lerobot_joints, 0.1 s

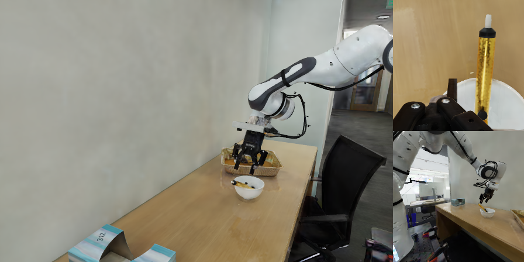R joints -4 27 -11 -102 37 120 63, 647 -55 134, 8 46 -88, 99 -16 1, 67. Camera 314 767 499, 55 -80 -23, -82 -57 1
{"j1.pos": -3.8, "j2.pos": 26.6, "j3.pos": -11.3, "j4.pos": -101.9, "j5.pos": 36.9, "j6.pos": 119.9, "j7.pos": 62.8, "grip.pos": 76}

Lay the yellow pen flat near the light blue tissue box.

{"j1.pos": -2.0, "j2.pos": 28.6, "j3.pos": -10.2, "j4.pos": -103.2, "j5.pos": 38.4, "j6.pos": 124.0, "j7.pos": 63.9, "grip.pos": 63}
